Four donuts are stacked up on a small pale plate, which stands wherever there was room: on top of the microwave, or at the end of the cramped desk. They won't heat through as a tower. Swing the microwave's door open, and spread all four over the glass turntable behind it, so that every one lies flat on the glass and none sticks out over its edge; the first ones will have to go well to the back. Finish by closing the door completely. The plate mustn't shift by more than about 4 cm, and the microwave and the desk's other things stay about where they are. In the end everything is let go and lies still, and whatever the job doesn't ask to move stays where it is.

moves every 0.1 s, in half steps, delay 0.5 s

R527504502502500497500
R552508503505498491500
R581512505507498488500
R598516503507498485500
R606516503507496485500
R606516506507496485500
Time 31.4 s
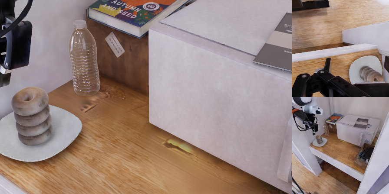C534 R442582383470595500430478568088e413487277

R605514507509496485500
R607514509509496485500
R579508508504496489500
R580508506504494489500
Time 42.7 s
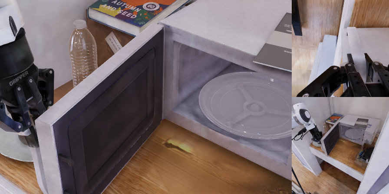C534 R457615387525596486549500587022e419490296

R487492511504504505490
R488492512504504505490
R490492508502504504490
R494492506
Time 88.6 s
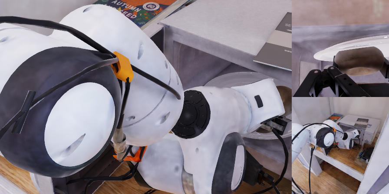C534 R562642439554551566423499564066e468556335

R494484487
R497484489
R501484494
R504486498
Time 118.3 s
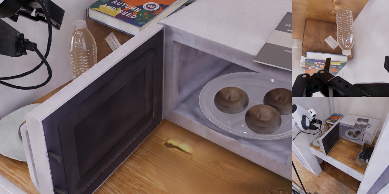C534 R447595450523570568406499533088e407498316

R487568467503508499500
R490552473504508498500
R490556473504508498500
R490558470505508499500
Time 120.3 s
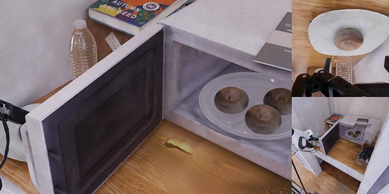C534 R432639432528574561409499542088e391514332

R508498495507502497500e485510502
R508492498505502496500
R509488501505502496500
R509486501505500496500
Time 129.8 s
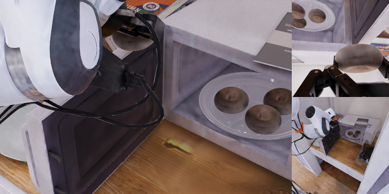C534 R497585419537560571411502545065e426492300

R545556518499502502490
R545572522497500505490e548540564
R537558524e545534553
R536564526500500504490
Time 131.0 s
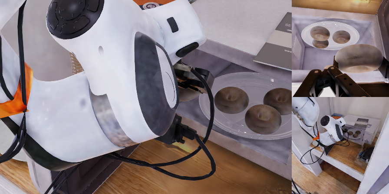C534 R516606412539567563414502551065e438501313

R529572553502500501490
R529580560
R525566552
R529566557
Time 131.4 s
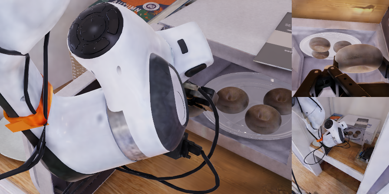C534 R519618415537570560414501552065e444507320

R532564566e547576538
R532560566507500500490e548576533
R545552576507498500490
R554542584505498499490
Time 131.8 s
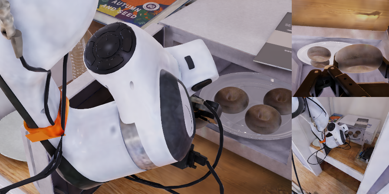C534 R521627419537572559415501552065e447514326

R550526568505498499490
R555516568509498496490
R554512570510498495490
R556510574513498494490
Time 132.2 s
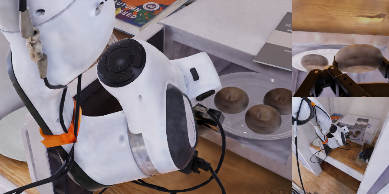C534 R525636427537572559415501552065e452523331

R558510577516498493490
R556512574520498491490
R553514567521498489490
R539514552517498491490
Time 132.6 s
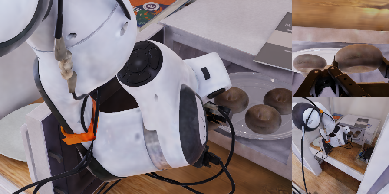C534 R530639435538570560415500553065e457530333

R533512546520498491490
R533510539518498490490
R530512535518498490490
R523510528515498490490
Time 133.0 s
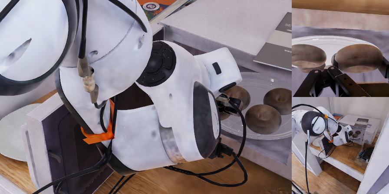C534 R537639444540566564415501552065e460538335

R519510526514498492490
R518510525512498491490
R518508525512498491490
R519508523512498491490
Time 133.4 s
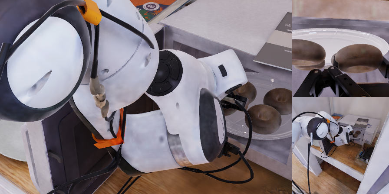C534 R541639449542561568415500553065e462546337

R519508523514498492490
R515508518511498493490
R512508514510498495490
R509506508508498495490
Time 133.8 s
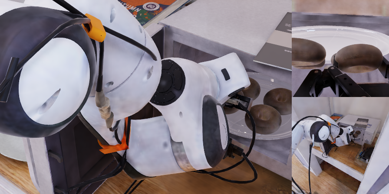C534 R544640452543556570415500552065e463551339

R509504505507500497490
R508504502507500497490
R506504501507500497490
R504504500505498496490
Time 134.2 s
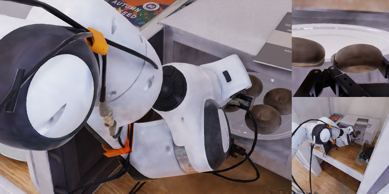C534 R545640454544553572415500552065e463555339

R502504501
hold
hold
hold
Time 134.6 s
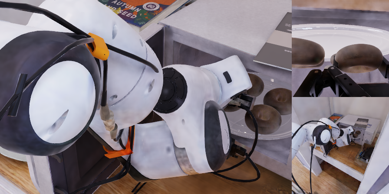C534 R546640455545552573415500552065e463557340

hold
hold
hold
R485500482
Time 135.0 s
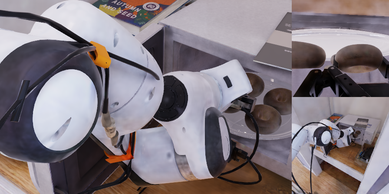C534 R546641455545550574414500552065e463559340

R472500465498500503490
R471502464491502506490
R473504467487502511490
R481500474488502509490
R483500478488502509490
R481500481490500508515
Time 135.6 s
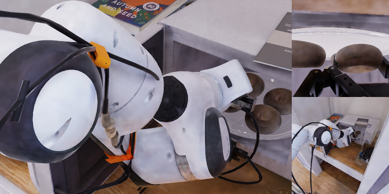C534 R546641455545549575414500551065e463559340

R482502484491500506515
R480502486491500506515
R484502488493502508509
R488504488496502507500
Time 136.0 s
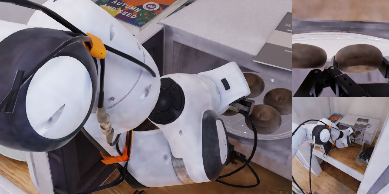C534 R545641453545551574414501552065e462556340

R494504491
R497506493
R502506497
R504504500
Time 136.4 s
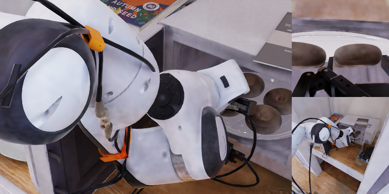C534 R544641452544553572414501551080e462553340

R505500503
R505498503
R494490487498500499500
R481482470497498501500
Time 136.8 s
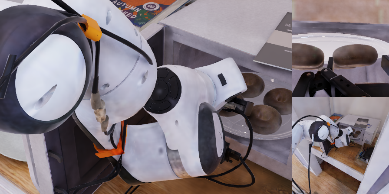C534 R542641450543556571415500552080e462551339

R467470447493498503500
R456458429491498504500
R456456426491500504500
R449440413491500504508
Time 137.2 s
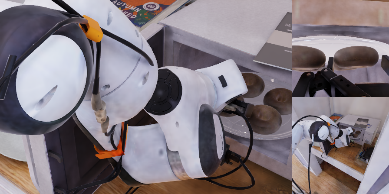C534 R542641450543556571415500552080e461549339

R443426405490500505508e466366444
R442410399487500506506e462356428
R442396399487500506500
R449402406486500503500
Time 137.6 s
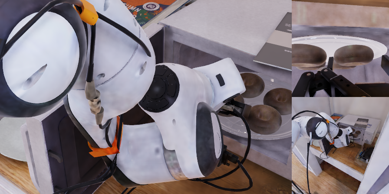C534 R539638444541559569414499552080e460541337

R456412415486500503500
R470442437489500503500
R481468458493500500500
R494488475
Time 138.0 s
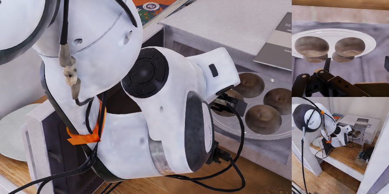C534 R532628433539563567414498552089e456526330

R500500488
R506502494
R508498498
R510496499
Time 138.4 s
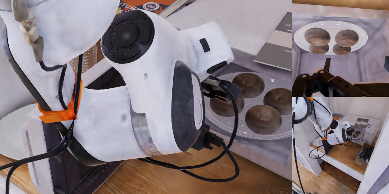C534 R526616424538566564414499551089e452513321

R509496501
R509496501
R509496501
R506496501
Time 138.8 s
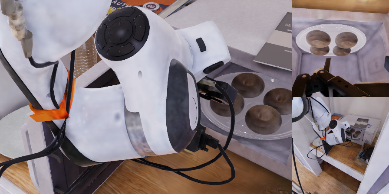C534 R525617423538567564414499552089e451511320

R504498500
R503498502
hold
hold
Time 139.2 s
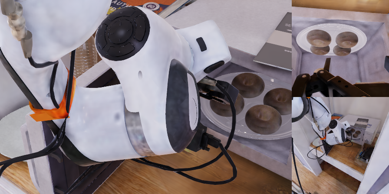C534 R526617423538567564414500551089e451511319

hold
hold
hold
hold
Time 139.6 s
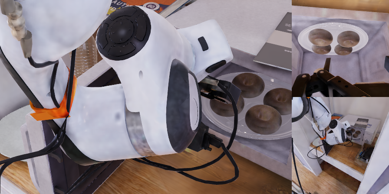C534 R526616423539567564414500552089e451511319

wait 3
R483480501495506504460
R467458504491510506460
R436426506486518512460
R409400504481522516460
R381392496479524520460
R364394486480526521460
R367418480483522520460
R381440477485520517462
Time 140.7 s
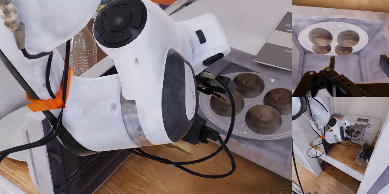C534 R525613424540570559416501554066e446507317

R397460477488518516472
R428478480491512511481
R429482485494512510491
R423482488494512510500
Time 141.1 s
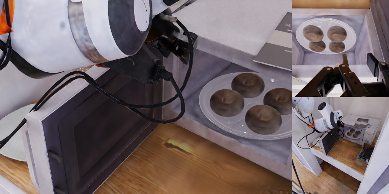C534 R508596428540579547423501564029e435498310

R411478493493512512500
R424480494494510510500
R423476496494510510500
R423474496494512510500
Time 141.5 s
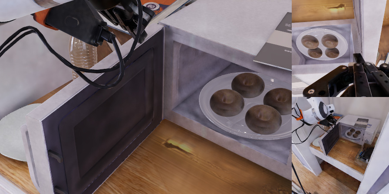C534 R495590426538584539427501569000e427493304

R414472499493514512500
R431476503494512510500
R438494483493518512500
R446514462489524514500
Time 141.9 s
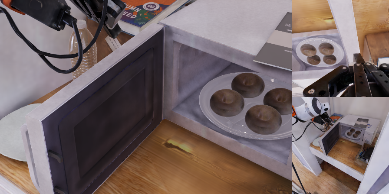C534 R483588426535587533430501572000e424492300

R449526453489528514500
R460546450492526514500
R471562447494524513500
R480578444494522513500
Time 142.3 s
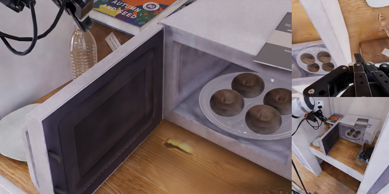C534 R472585425532590528434500575000e421491298

R488560458497516510500
R505564468500510504500
R520570479503506502500
R524566487506506501500
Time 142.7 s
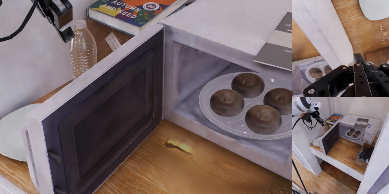C534 R466589419529594519443501582000e420490297

R545554480505504499500
R563536473505502499500
R580520464507500497500
R590510459508496495500
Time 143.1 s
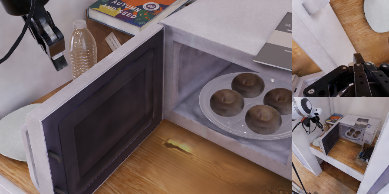C534 R463599412525596513449502586000e421491297

R584506457505496496500
R586502458507492492500
R588498462508488491500
R593498463509484489500
